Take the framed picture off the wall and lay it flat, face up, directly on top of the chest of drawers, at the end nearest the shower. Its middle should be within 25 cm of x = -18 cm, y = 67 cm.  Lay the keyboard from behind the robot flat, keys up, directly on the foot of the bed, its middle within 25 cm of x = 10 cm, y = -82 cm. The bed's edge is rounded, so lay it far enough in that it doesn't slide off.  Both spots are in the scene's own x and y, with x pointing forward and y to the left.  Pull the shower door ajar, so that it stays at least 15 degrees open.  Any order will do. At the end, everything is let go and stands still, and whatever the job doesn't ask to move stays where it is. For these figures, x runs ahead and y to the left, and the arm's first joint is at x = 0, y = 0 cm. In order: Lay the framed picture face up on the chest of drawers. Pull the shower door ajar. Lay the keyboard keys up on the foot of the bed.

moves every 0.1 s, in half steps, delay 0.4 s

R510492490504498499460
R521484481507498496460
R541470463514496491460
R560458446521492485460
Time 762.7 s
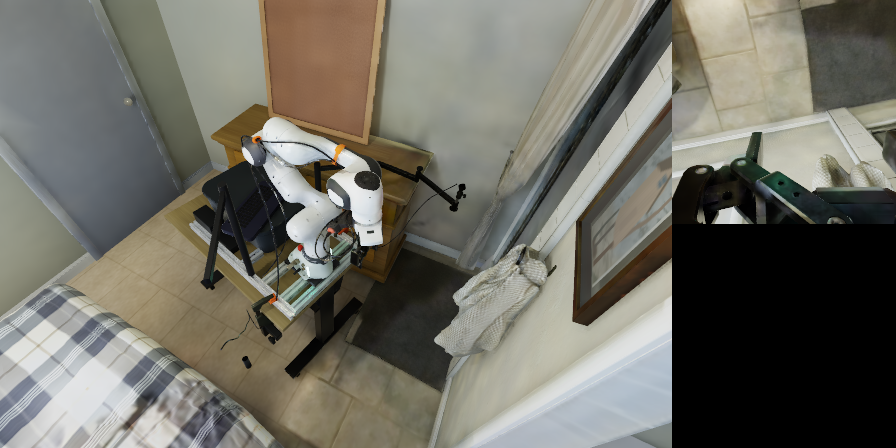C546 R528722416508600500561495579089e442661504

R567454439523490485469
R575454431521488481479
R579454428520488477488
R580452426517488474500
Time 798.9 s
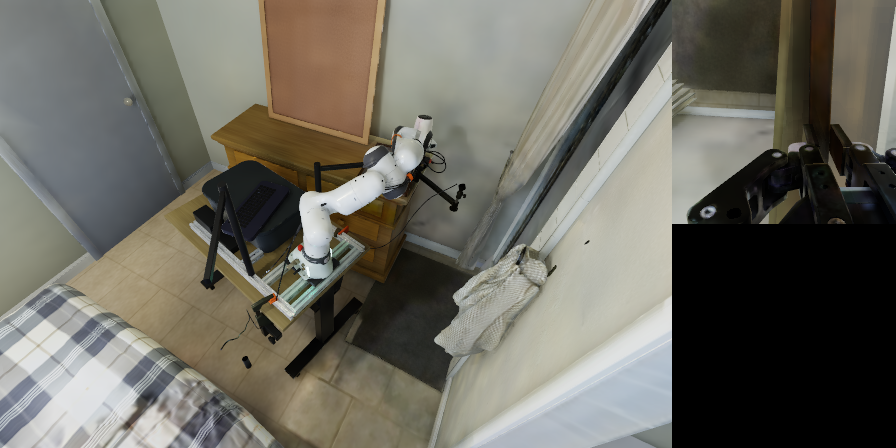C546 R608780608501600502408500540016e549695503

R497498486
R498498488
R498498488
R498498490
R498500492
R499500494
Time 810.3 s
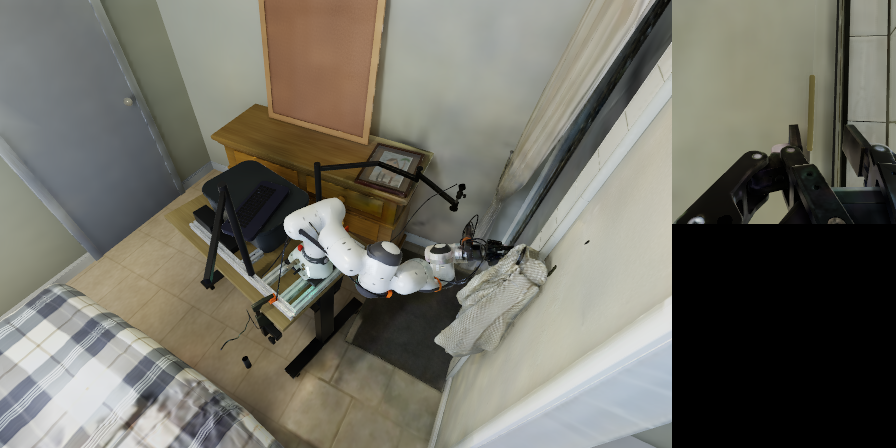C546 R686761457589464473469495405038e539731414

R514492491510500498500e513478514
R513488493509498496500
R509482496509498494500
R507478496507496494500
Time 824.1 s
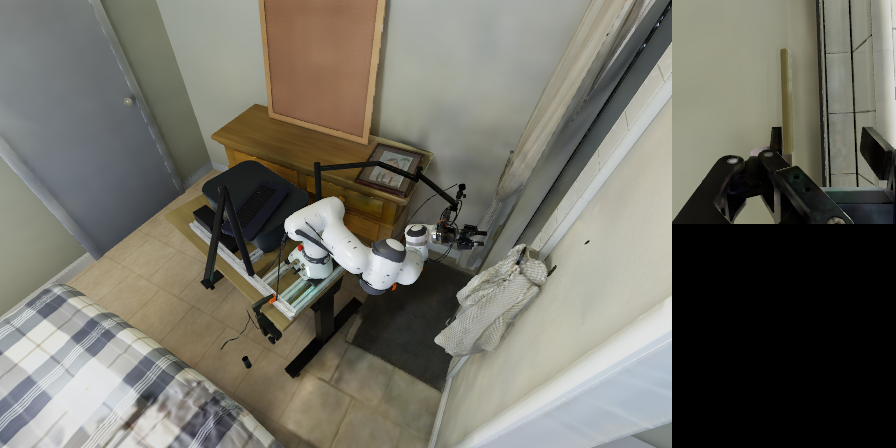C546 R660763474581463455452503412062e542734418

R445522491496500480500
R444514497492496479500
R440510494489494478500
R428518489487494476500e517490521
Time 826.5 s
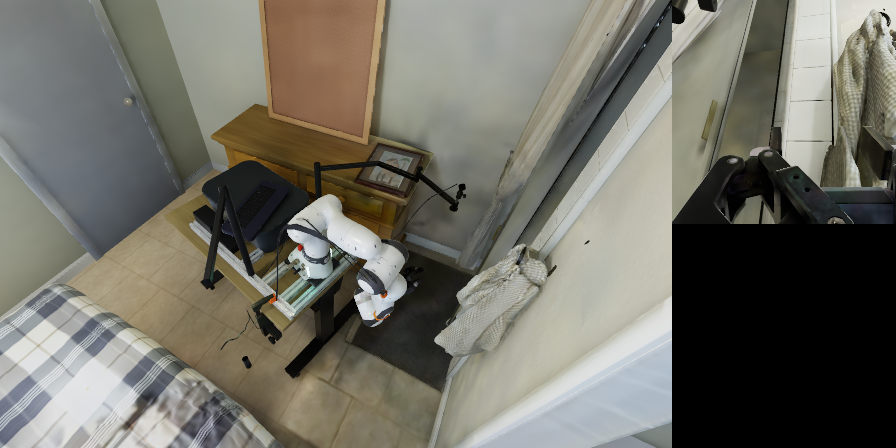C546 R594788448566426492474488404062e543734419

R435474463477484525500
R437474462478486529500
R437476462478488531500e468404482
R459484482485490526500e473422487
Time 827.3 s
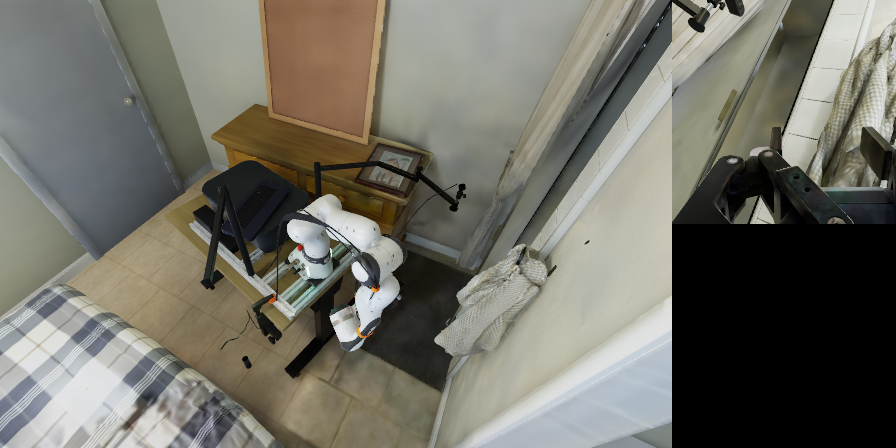C546 R571783428579442518493462408062e538715414

R446484475490500529500
R442484477490502531500
R431486474489502535500e447408499
R448490484492502528500e453422500
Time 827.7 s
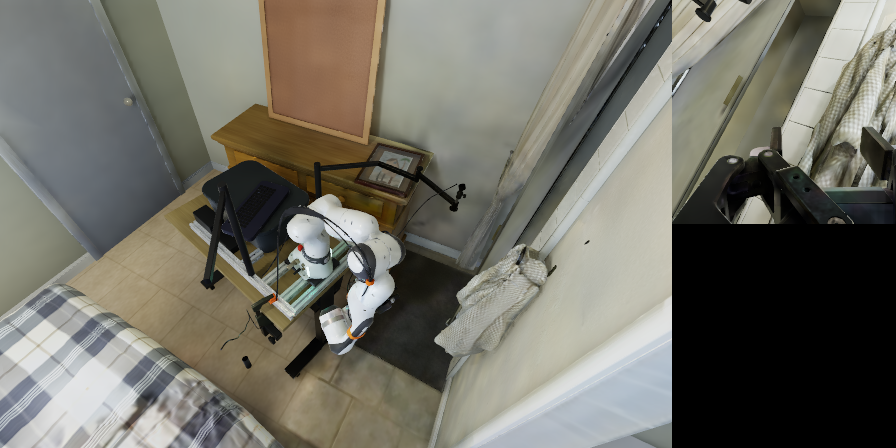C546 R563780422585452521498456410062e534707412

R441488484494504530500
R435486483494506530500
R423488482495508534500
R412488482496510538500
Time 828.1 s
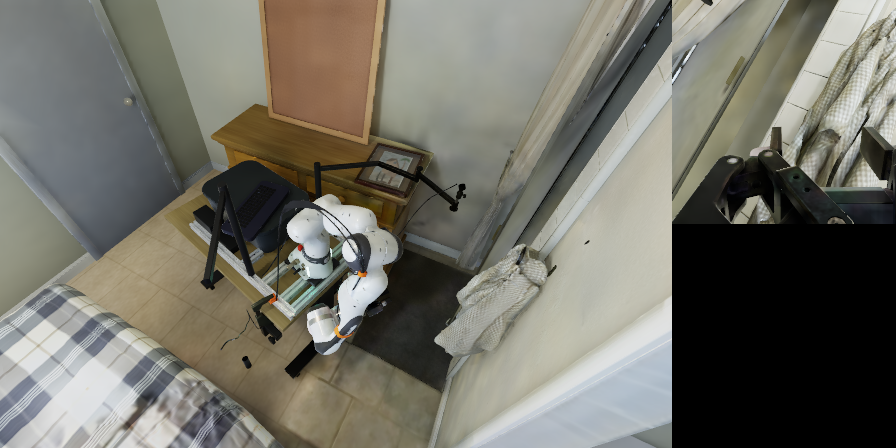C546 R554778417591465521501451413062e530698412

R409490486498512537500
R410492492500510537500
R413496502504510536500e445420522
R412502508505508536500e448426523
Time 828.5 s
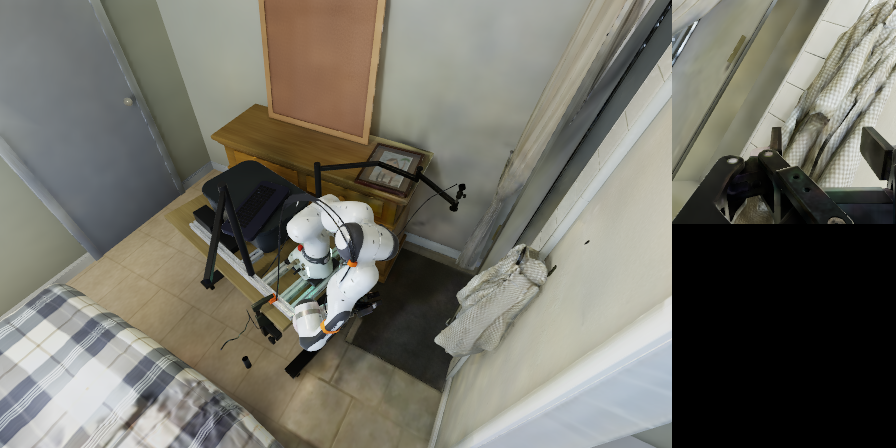C546 R543776412596477518504449414062e525690412

R410504511507508535500
R407506514511508534500
R404510518513508534500
R402514521515506534500
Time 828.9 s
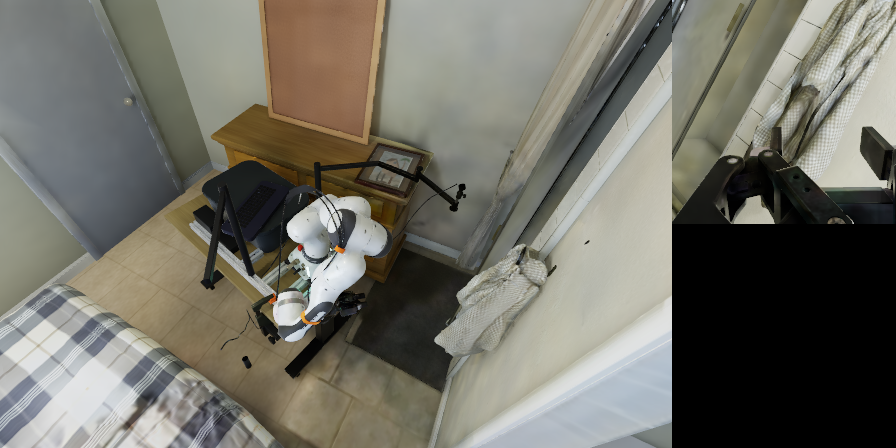C546 R529774410599494511506450414062e519682414

R403518527519504533500
R402522531521502532500e469482498
R400526531523500532500e470490492
R395528534525500532500
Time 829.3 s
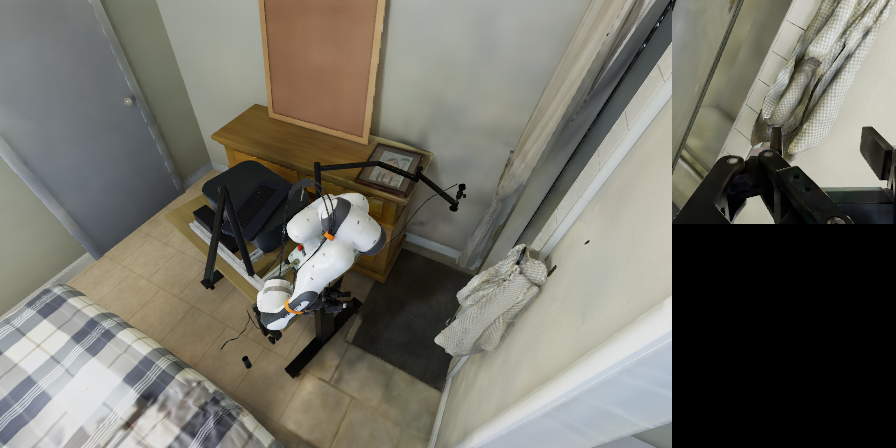C546 R515774410600508504507456411062e515677415

R391528535527498531500
R389528536527496531500
R385530536529492531500
R383530537531490530500e468528464
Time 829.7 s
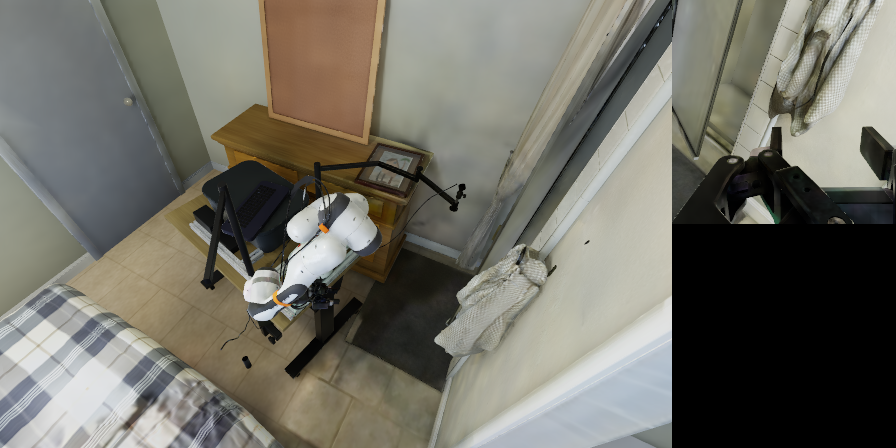C546 R502775414598520503510466407062e512676415

R381530537533490530500e464528463
R379526538534488527500
R377524538534488527500
R379522538534486526500
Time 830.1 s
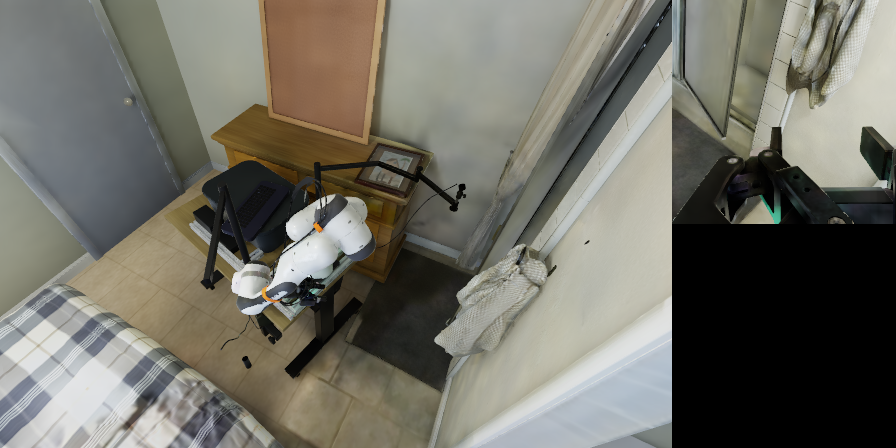C546 R489777418595530505512479403062e508677412

R377520538534486527500
R375518539536484525500
R377518538536484525500e456538464
R375516539538484525500e450538466
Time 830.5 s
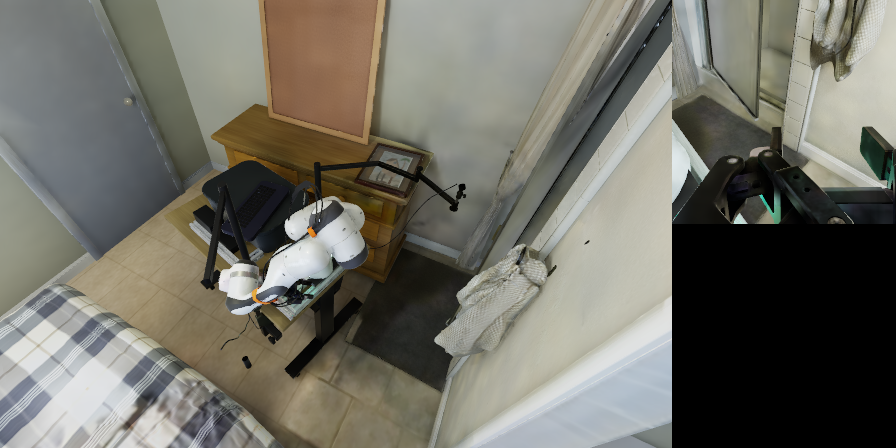C546 R476778423592538512515494401062e503680407

R375516537538482523500
R375514537537482521500
R374514535537482521500
R372514535537482521500
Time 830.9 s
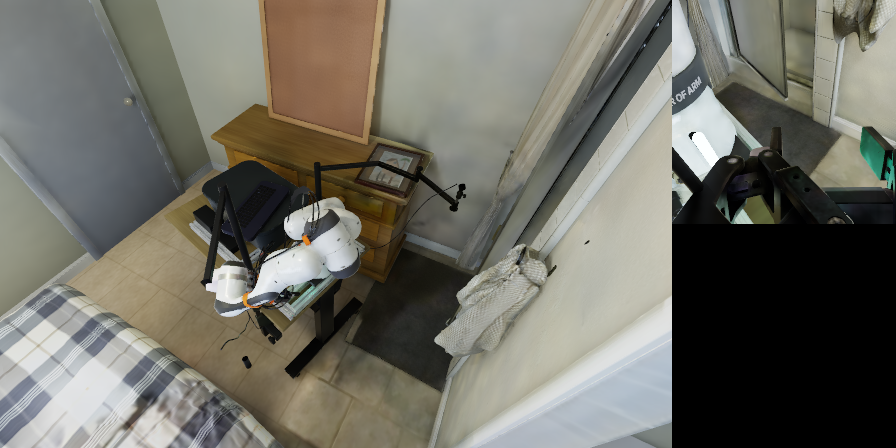C546 R462779427587545521518511402062e498685403

R371514535537482521500e440550470
R398514530530484516500e452538477
R398512528530484516500
R394508529532484516500
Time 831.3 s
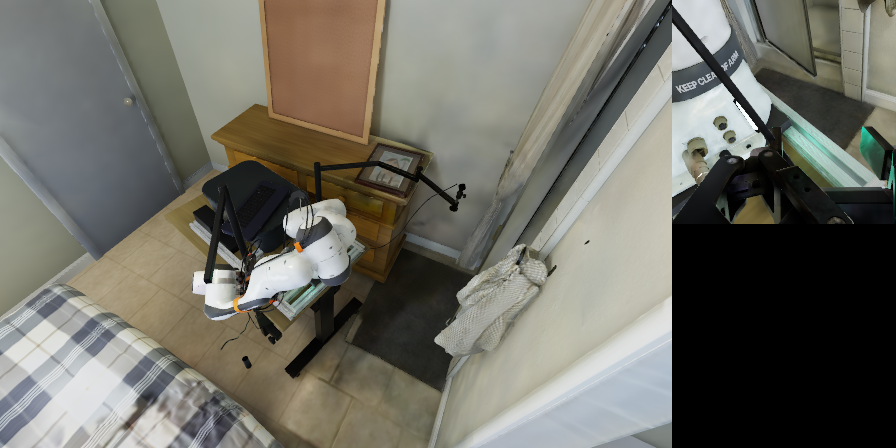C546 R447780431582548531520527406062e492689399

R381506529534482517500
R399508525528484515500
R395508526530484514500
R390508529532484514500
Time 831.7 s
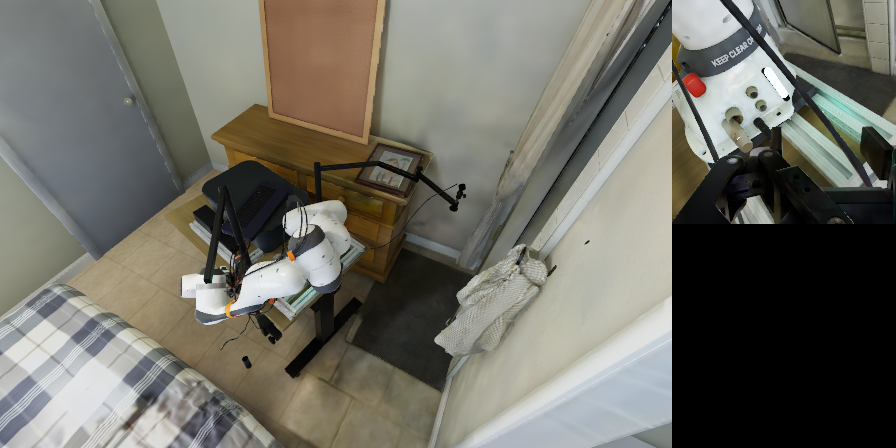C546 R436780434577549540520540411062e486694396

R378508532534482517500e434544487
R399508525527484513500e443534492
R397506526527486513500
R394504529530486514500
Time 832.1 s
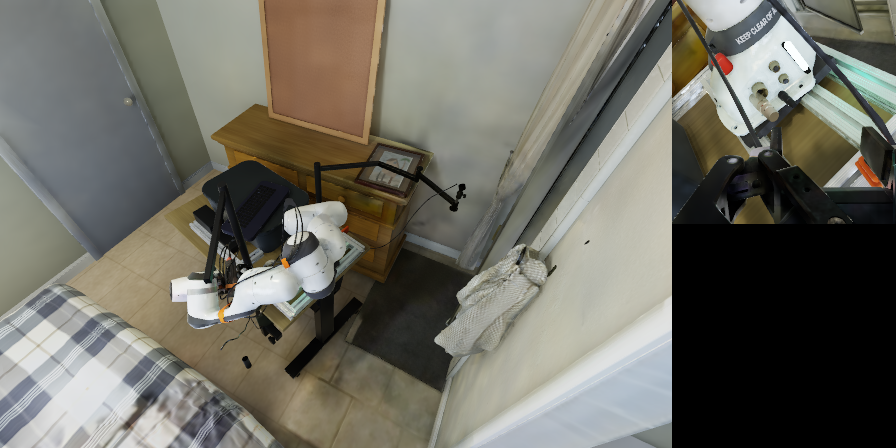C546 R425780437573549548520552417062e481699394

R380502531532486516500
R401506527527486513500
R398504530527488513500
R393502535532488514500e433540504
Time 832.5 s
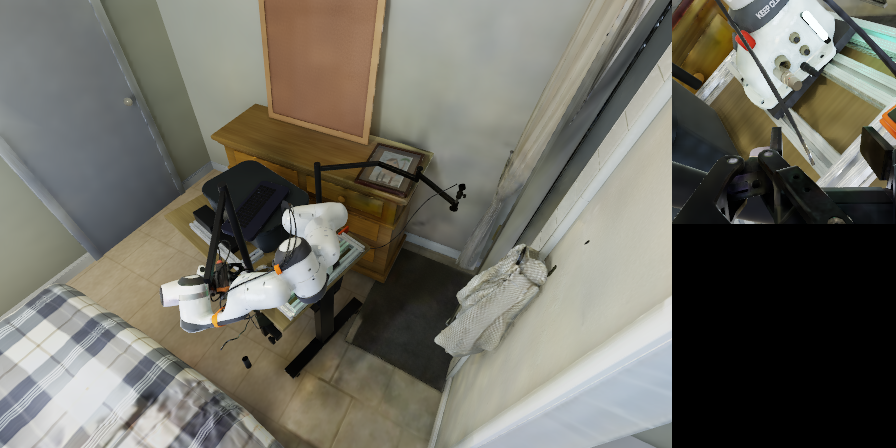C546 R413779440568547556518563424062e475704393

R382500539534488515500e426542507
R402502531527488511500
R402500537527490511500
R398496542529490512500
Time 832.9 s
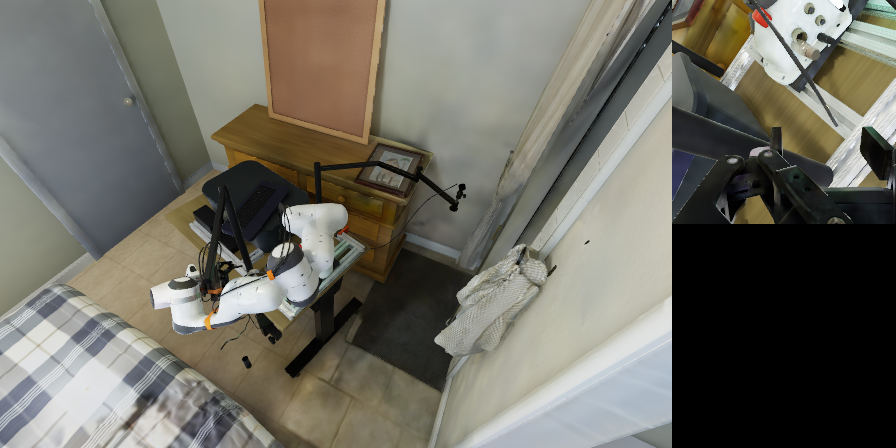C546 R403778443564545562515572433062e468709392

R388494548534490515500
R386490559536492515500
R387484567536494515500e416536526
R392480570536496515500e416528530
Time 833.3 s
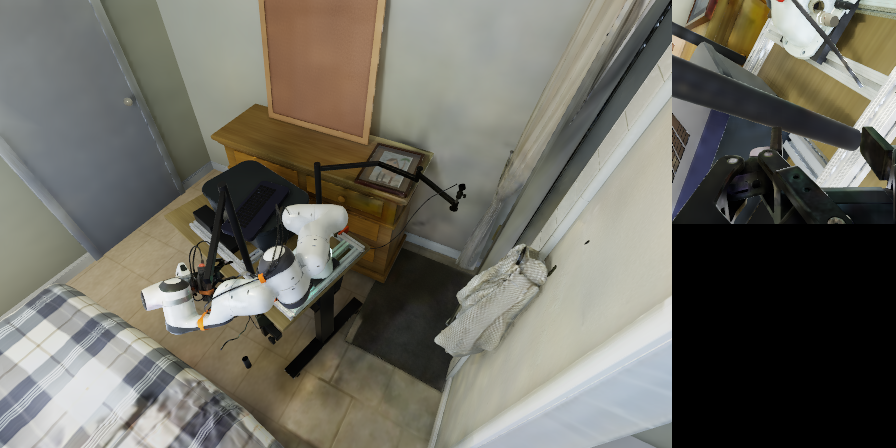C546 R392777448562541567510581442062e460714393

R399476574536498515500
R407474575533500513500
R415474573533500513500
R432480555526496509500e441506531
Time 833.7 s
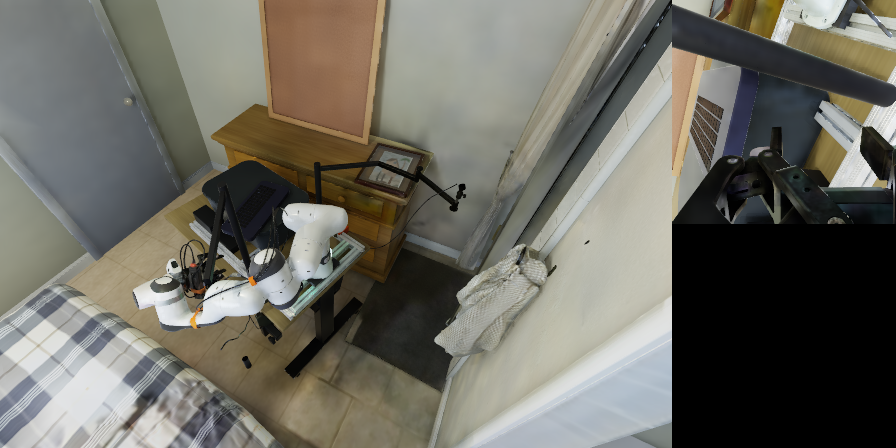C546 R382775455560535572504589454062e453718395

R440482547524496505500e449500529
R447484540519496504500
R450488535515496505500
R454490532513496505500
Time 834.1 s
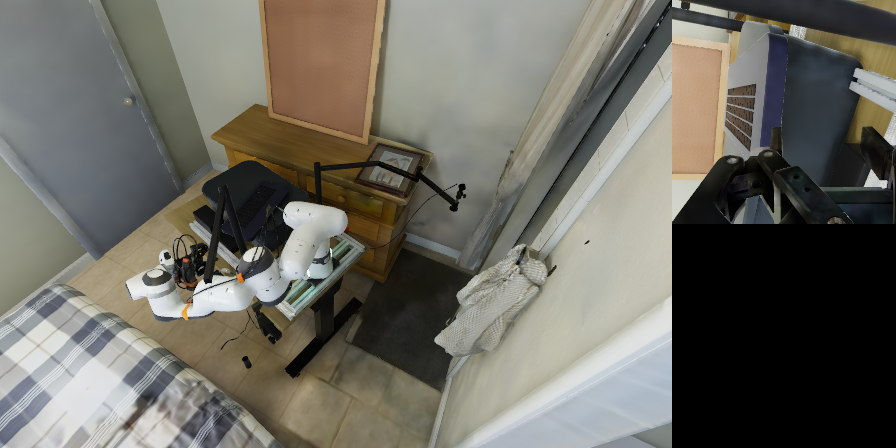C546 R373770466561529574495594467062e443720399

R457490529513496503500
R459492527511494502500e466486523
R463496518508494500500e472484520
R464498516506494499500
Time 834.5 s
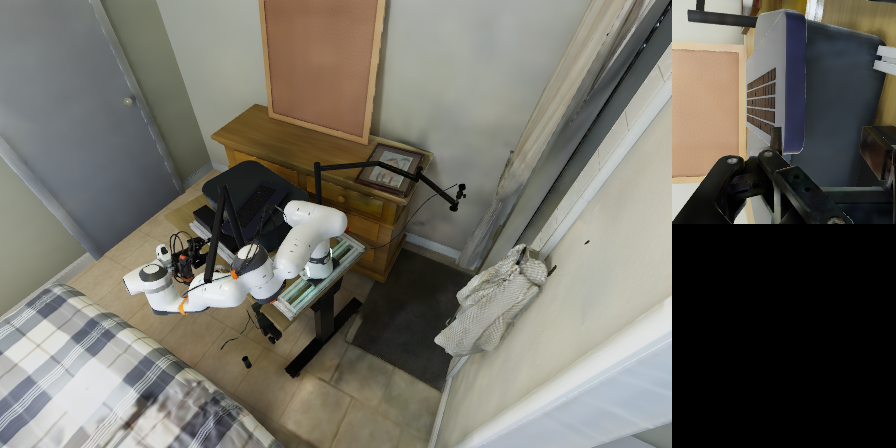C546 R369767472562524575490597477062e438721402

R466500513504494499500
R466498513504494501500
R466498515504494501500
R468500513502494500500e475476519
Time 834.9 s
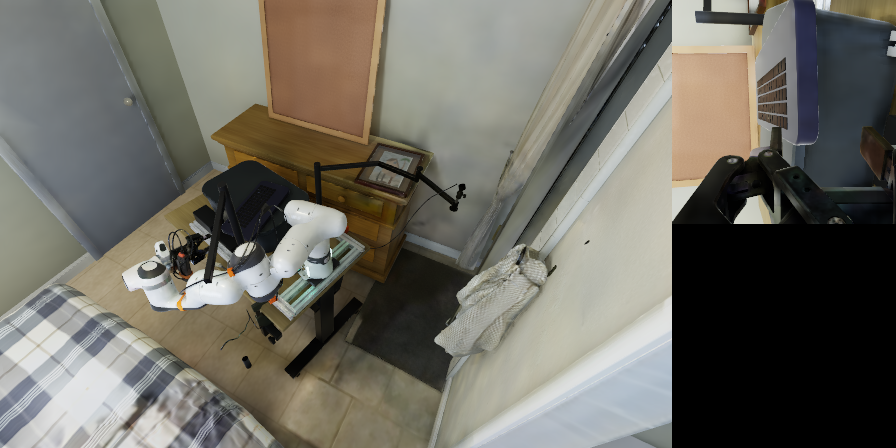C546 R367765476563521575489598483062e435721404

R469502509502494500500e477476519
R470504504500494498500
R472506502498494498500
R473504499496494499500
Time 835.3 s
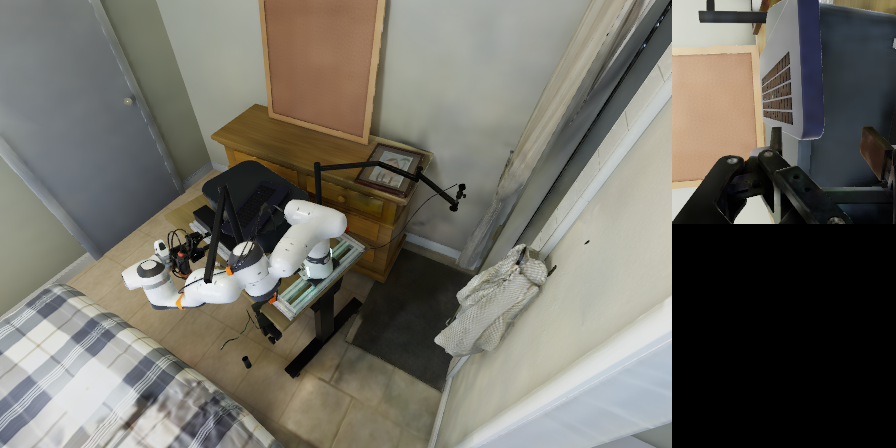C546 R366764478563519575487598486062e434721405

R475504499496494499500
R479504498496494501500
R484504499
R490504502
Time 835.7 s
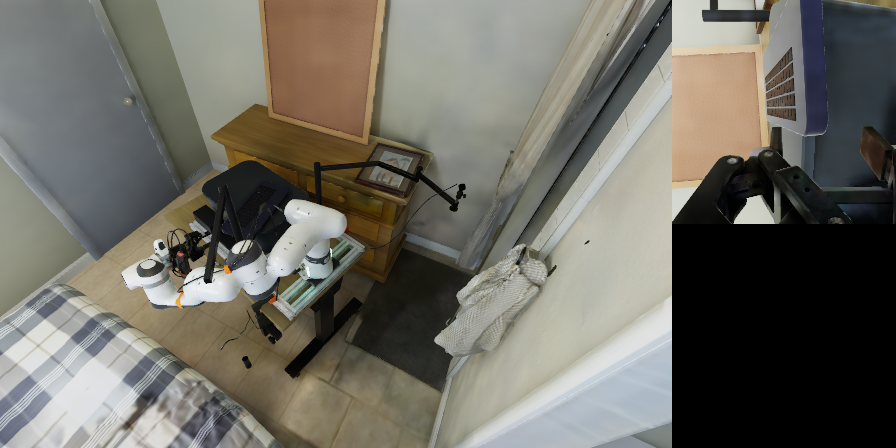C546 R365764478563518576488598487062e432720406

R495504503
R499504504
R501504504
R503502504
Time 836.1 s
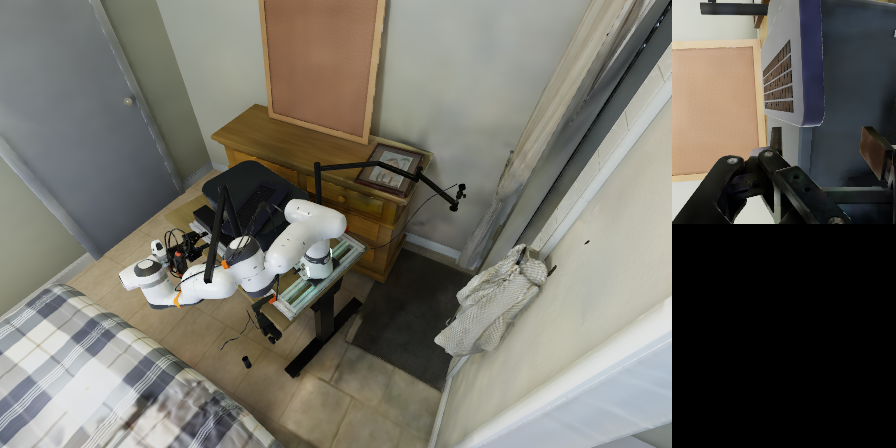C546 R363764478561520576488598485062e431718407

R503500504
R503500504
R503500504
R503500504
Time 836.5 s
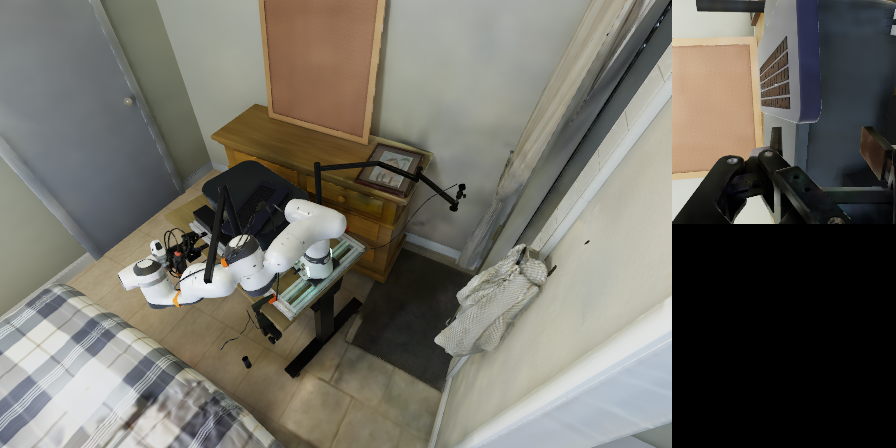C546 R362764478561520577488598484062e431717407

R503500504
R503500504
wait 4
R500496498
R500496498
R502496498
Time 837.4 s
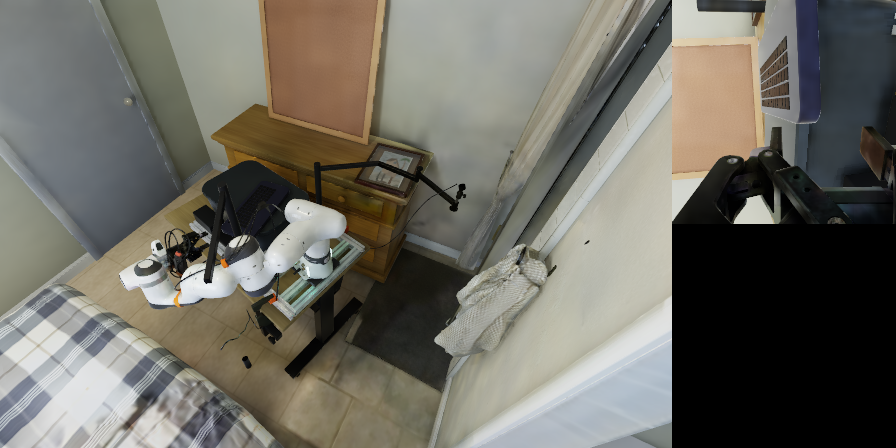C546 R363765478561519577488598485062e431718407

hold
hold
hold
hold
hold
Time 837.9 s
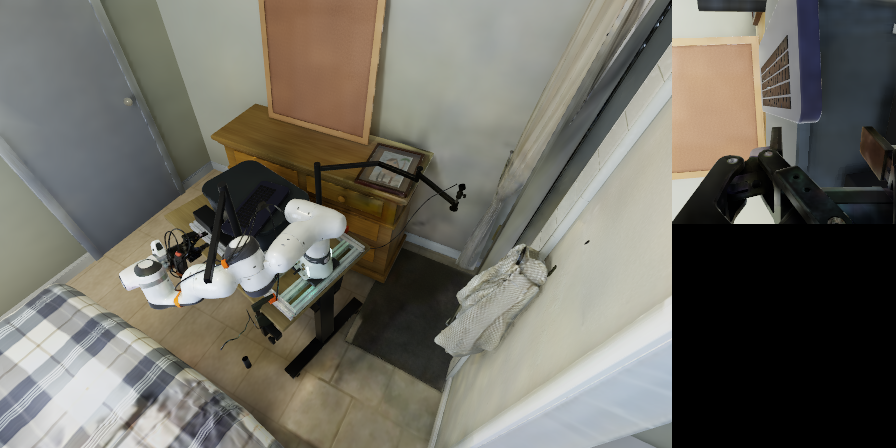C546 R363764478561519577488598485062e431718407

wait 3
R506504507502500498500
R511506514503500495500
R529510529508500490500
R544514542512500487500
R557518556517500484500
R564520562521500481500e521508483
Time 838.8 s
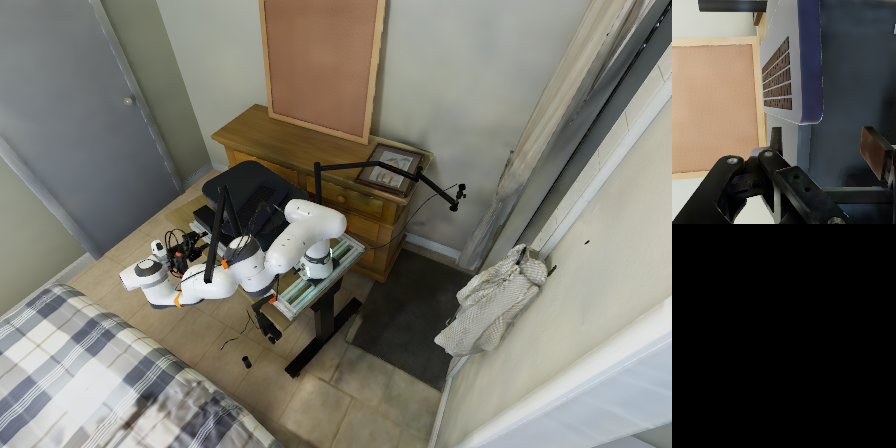C546 R363765479561519577488598486062e432719406

R564516562519498482500e519502486
R561514559517498484500
R553508548512498491500
R545504540507498496500
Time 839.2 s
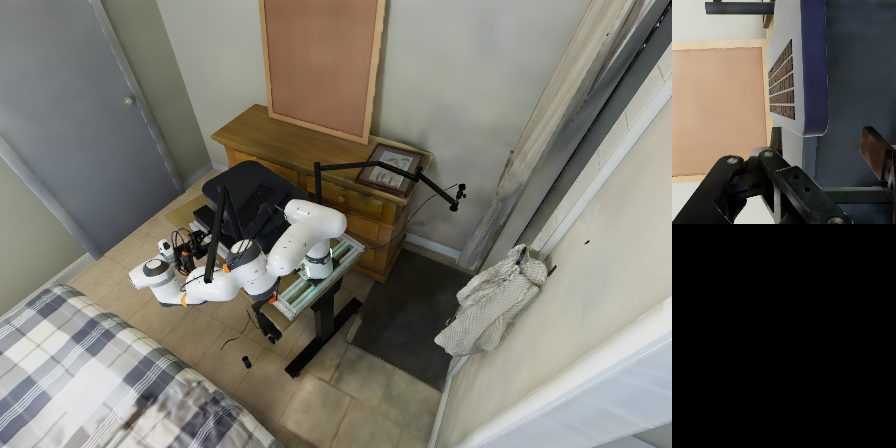C546 R370767486563510577493599492062e434721405

R538502533e511470496
R532500528e506464499
R527502521
R524504515
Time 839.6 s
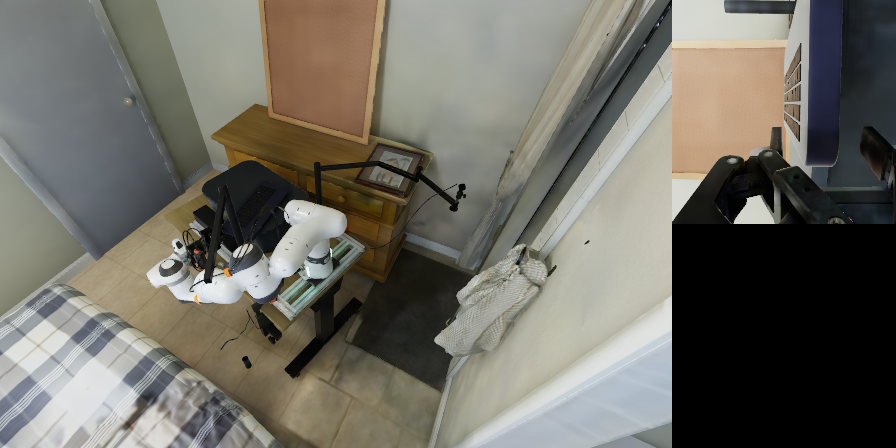C546 R378769495563501578500600499062e436723403

R521506510
R518506508
R518506506
R515506503
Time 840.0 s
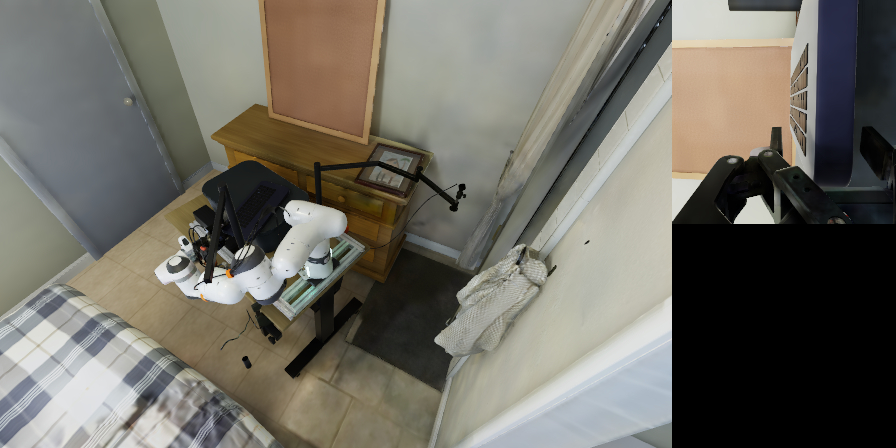C546 R381768500562498578501600501062e438723402

R513506501
R513506501
R510506498
R509506496
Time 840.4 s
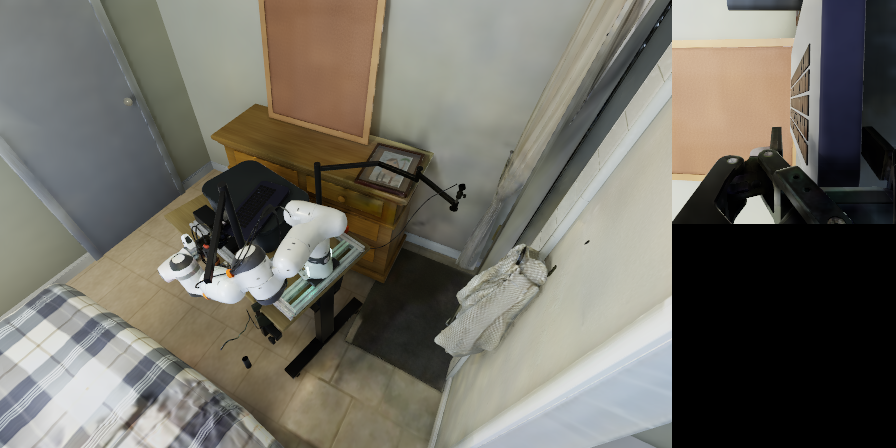C546 R383768502562499578501600501062e438722402

R507506494
R505506493
R505506493
R505506493
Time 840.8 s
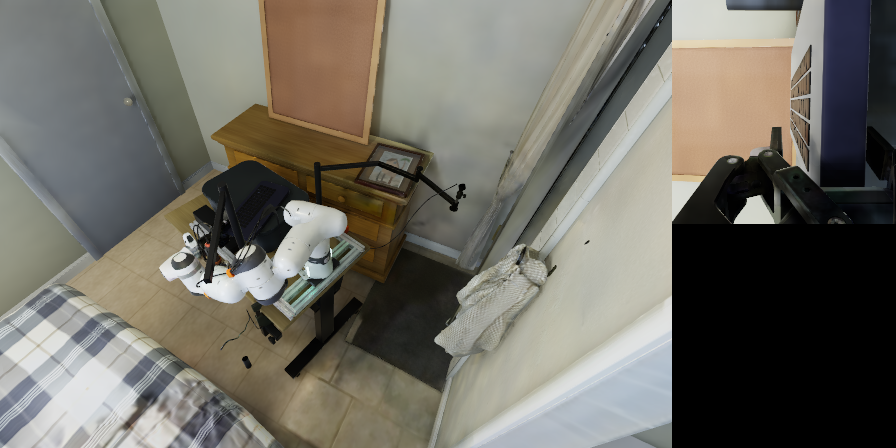C546 R384768503562499578501600501062e439722401

R503506493
R501504494
hold
hold
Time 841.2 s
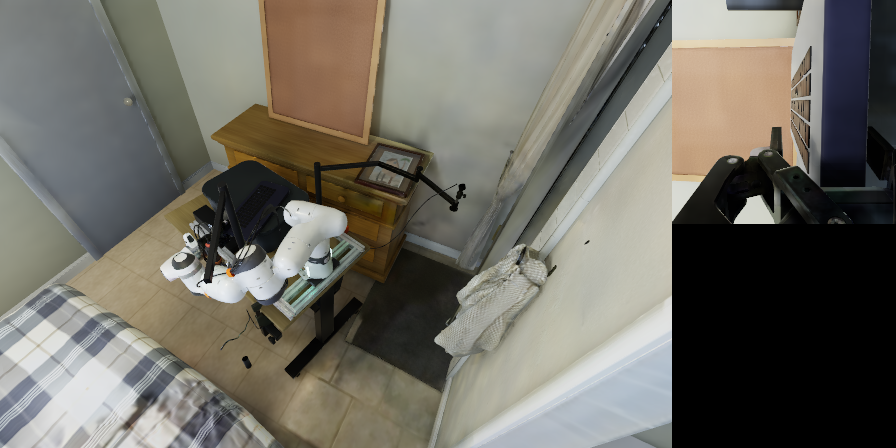C546 R384768503562498578501600501062e439721401

R499502504
R499502506
R499502504
hold
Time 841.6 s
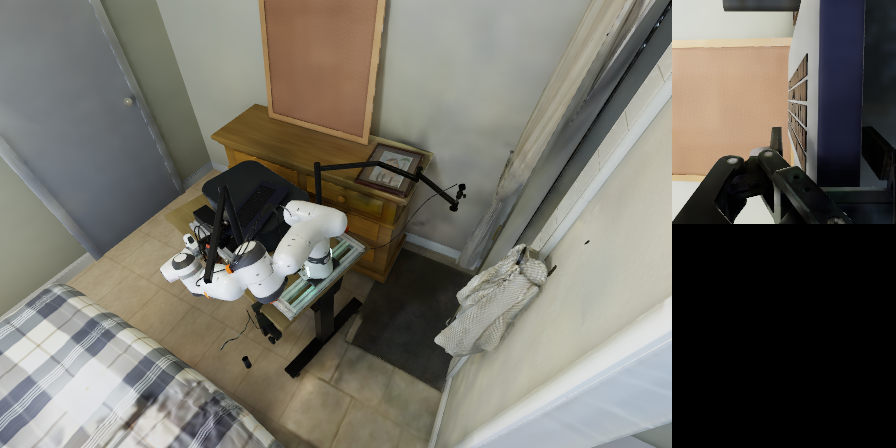C546 R385769501562500579500600500062e439718402

hold
R498498498
R498498498
R498498498
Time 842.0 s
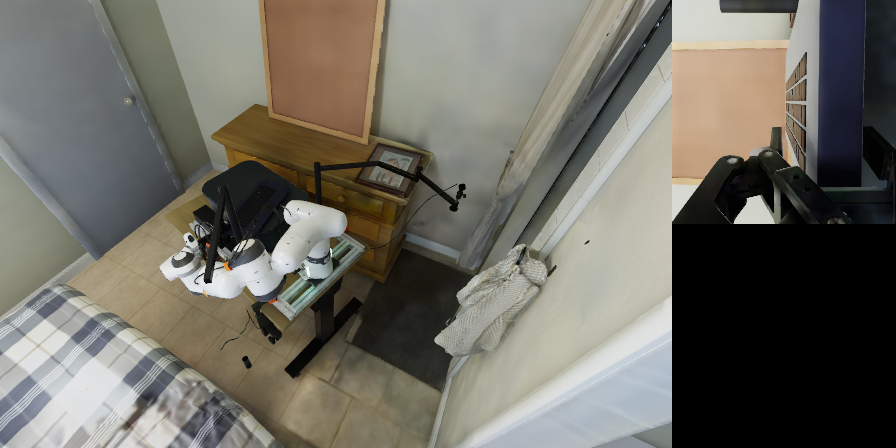C546 R385769502563501578500600499062e438716402

R498498498502500500460
R498498498502500500460
R498498498502500500460
R498498498502500500460
R498498498502500500460
R498498498502500500469
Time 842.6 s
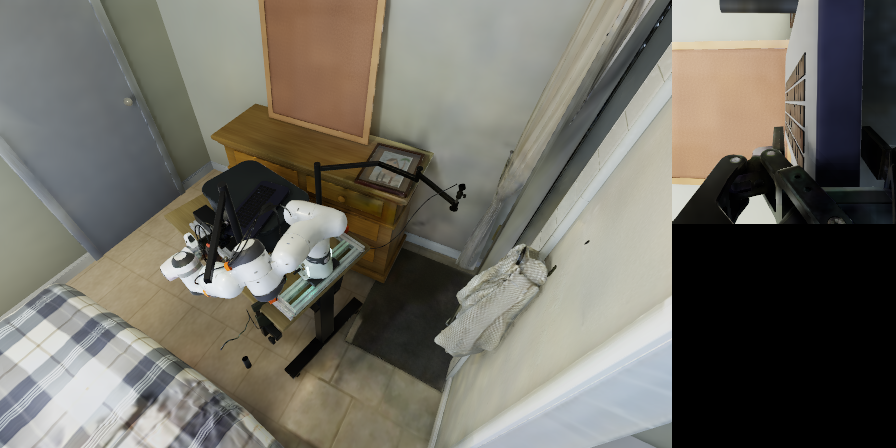C546 R385769502563501578500600499050e438717402

R498498498502500500473
R500498498500500500473
R500498498500502500474
hold
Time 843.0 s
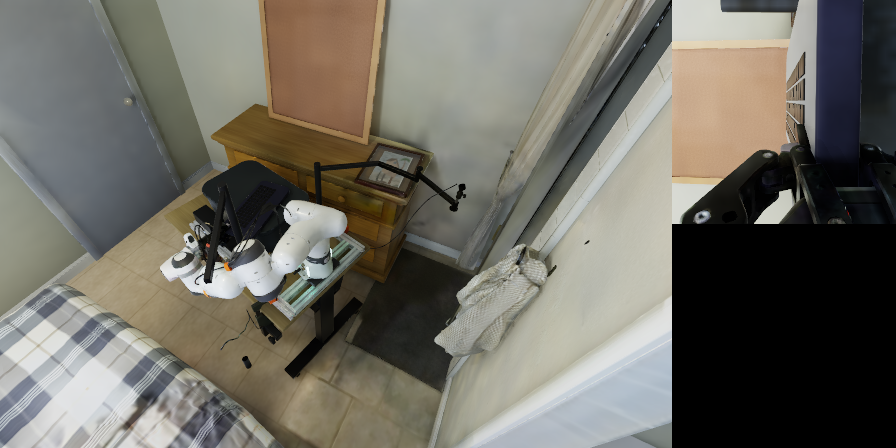C546 R385769502562500578500600500026e438717402

hold
hold
hold
R500496498
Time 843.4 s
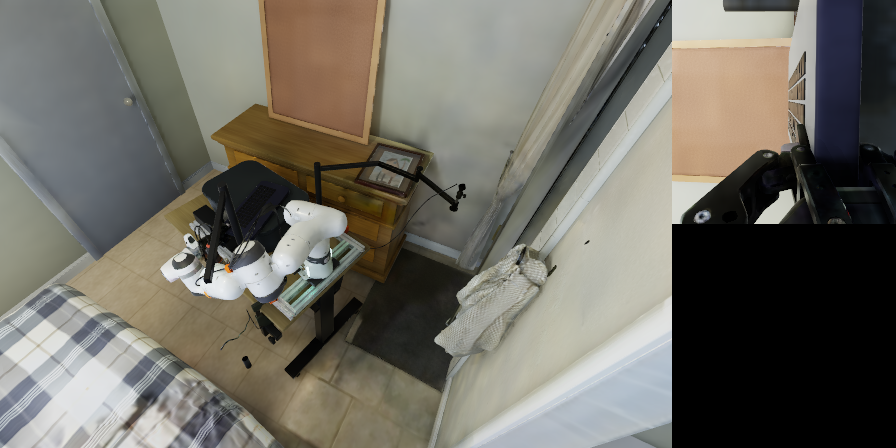C546 R385769502562499578500600501026e438718402

R500492498
R497484496502500498490
R497476496
R484468493505492493490
R474460491505484493490
R454456483506472491490
R436450479508462490490
R428450468508462490490
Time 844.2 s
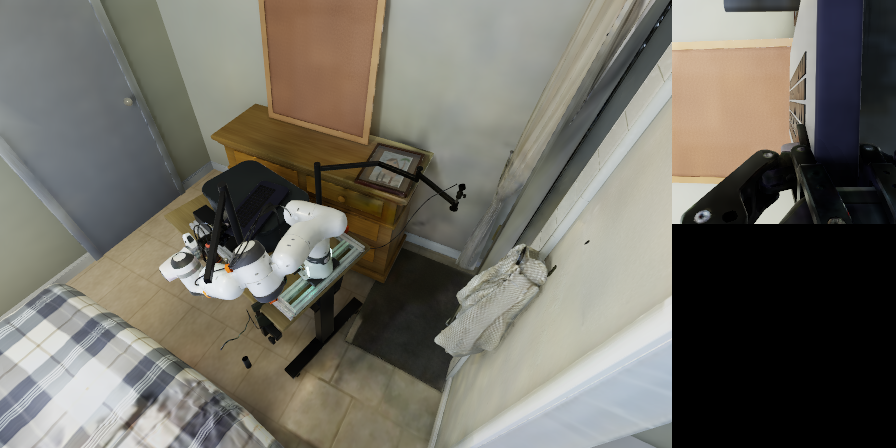C546 R384768502562500578499600501026e439718402

R426450458508466490490
R444456467506476491490
R445458463506484491490
R444460459506488491490
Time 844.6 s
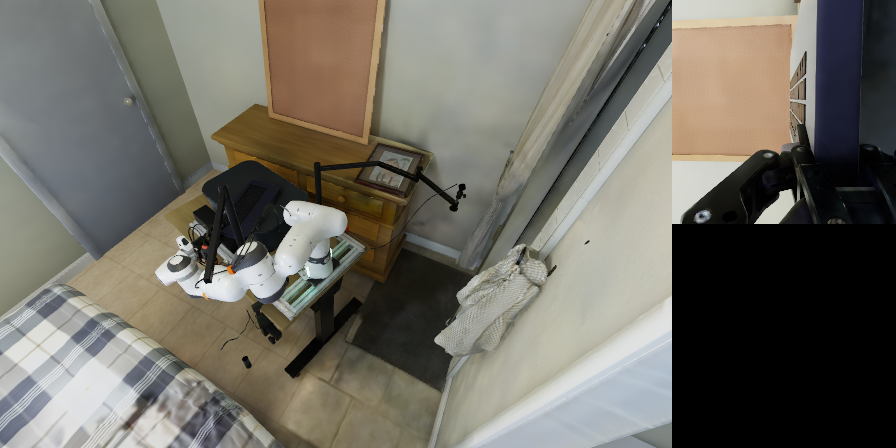C546 R375765498551500586498600501026e441718400

R446460456508492490490
R444458446508496490490e471502516
R441456443510500490490e460506523
R443458444511500492490
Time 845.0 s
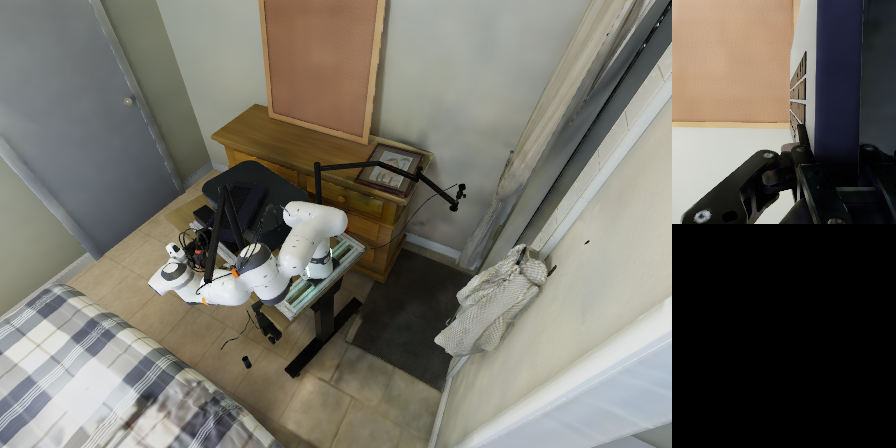C546 R366763490542501591498600500026e443717399

R439462441511500492490
R438466437510500490490
R440468439510500490490
R438468437510500490490
